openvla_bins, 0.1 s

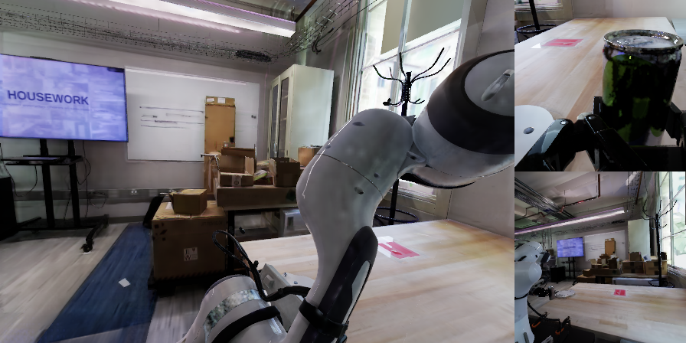R 170 320 466, 84 10 53, 51 18 -84, 54. Camera 488, 4 -99 -15

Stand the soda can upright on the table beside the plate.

128 133 129 128 128 128 43
